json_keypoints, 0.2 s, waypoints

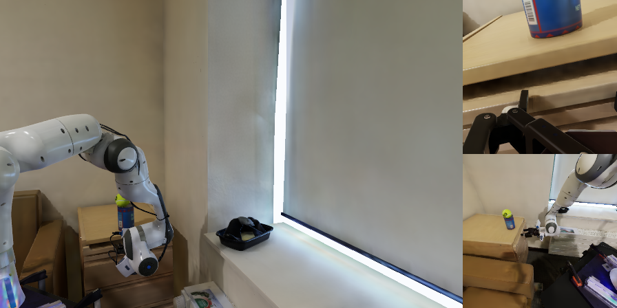R 655 197 -52, 57 81 -14, 78 -59 -23, 90. Camera -381 -818 529, 89 44 -12, 44 -90 1
{"arm": {"points": [586.5, 99.8, -35.4, 612.5, 229.2, -39.9, 697.8, 164.4, -64.7]}}

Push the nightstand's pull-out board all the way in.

{"arm": {"points": [561.9, 66.3, 8.4, 586.9, 195.8, 3.7, 672.9, 131.6, -20.4]}}
